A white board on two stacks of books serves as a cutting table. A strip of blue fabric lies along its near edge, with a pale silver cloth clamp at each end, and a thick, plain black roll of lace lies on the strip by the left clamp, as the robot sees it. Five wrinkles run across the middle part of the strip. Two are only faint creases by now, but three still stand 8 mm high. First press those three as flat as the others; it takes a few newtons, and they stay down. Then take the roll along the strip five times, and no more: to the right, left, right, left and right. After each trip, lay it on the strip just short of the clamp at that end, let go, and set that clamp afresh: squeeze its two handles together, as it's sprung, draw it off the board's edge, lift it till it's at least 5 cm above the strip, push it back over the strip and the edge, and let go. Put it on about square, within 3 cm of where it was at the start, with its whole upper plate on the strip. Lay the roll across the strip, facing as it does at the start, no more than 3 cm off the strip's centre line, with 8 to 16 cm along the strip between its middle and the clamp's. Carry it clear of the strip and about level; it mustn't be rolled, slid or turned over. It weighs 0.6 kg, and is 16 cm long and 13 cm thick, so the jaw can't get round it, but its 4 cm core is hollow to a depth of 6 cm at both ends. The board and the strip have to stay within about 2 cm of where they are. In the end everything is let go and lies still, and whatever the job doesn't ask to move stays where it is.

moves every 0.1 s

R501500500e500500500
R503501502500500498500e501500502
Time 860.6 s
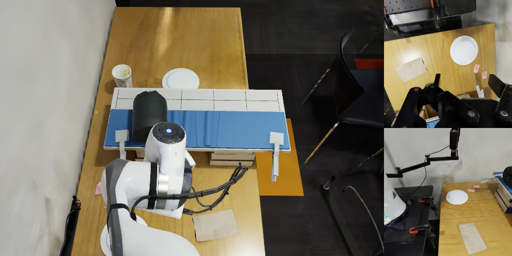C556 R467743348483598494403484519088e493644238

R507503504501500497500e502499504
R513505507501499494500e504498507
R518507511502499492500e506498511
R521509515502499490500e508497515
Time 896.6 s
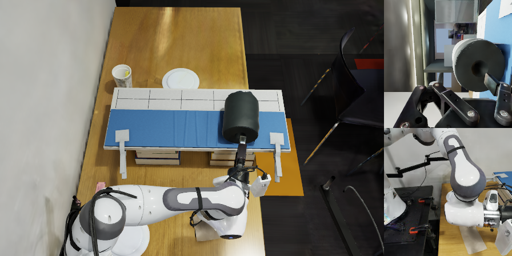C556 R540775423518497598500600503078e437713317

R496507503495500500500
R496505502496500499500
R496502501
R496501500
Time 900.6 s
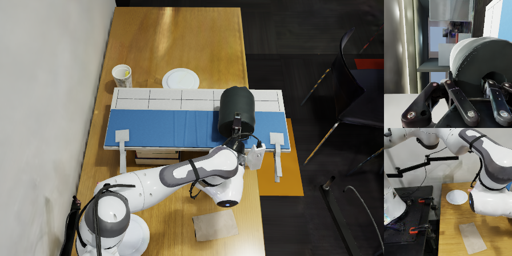C556 R535770446516503599502600497047e439716319

R424467495503495502490
R422472494503495502490
R423476494503495502490
R426477495504495501490
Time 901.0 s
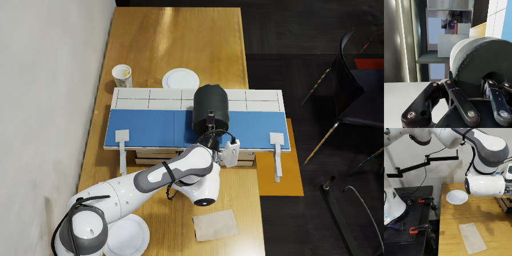C556 R510767445509505600500600495047e429712309

R428479496505496501490
R430479496505496500490
R430483497505496500490
R429487497505496500490
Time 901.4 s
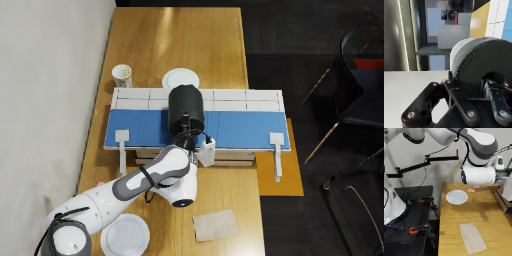C556 R487767445502504600501600496047e422711299

R429494499505498500490
R429500501504500500490
R443503503504501500490
R458504504504501500490
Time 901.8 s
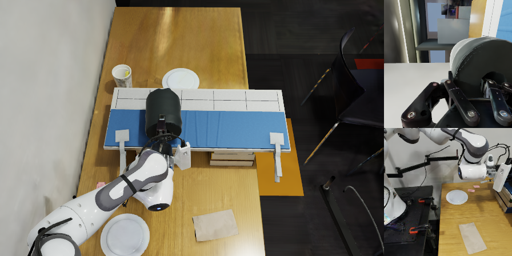C556 R466771443499504600500600496047e418711292

R479497505504502500490
R494491506504502500490
R502487506504502500490
R503485506504502499490
